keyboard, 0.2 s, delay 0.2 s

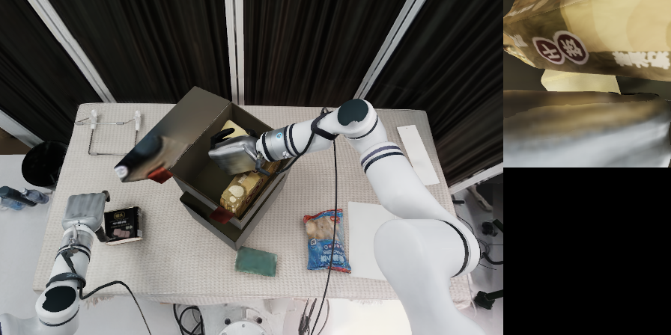R -23 626 319, 7 74 67, -78 45 -43, 66, tips -22 89 123, -33 143 138, -31 81 79, -47 80 71, -69 77 75. L -362 781 165, 16 99 -3, -17 6 98, 95, tips 12 73 137, 23 155 144, 27 77 83, 41 81 70, 58 76 64. Camera 861, 2 93 37, 100 -2 0

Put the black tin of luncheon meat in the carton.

R> r2 z25 thumb -2 -7 6 index 0 7 -1 L> d10 f7 s9 q1 j4 z6
